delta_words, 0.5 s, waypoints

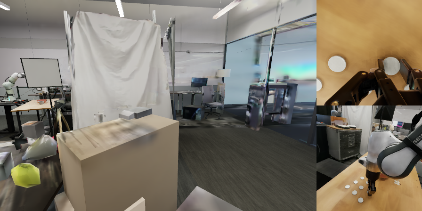R -2565 597 3440, -2 100 0, -79 -2 61, 27. Camera 615, 0 20 98, 100 0 0

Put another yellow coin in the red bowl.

R right 3 up 12 away 2 cw 1 tipright 1 open 13
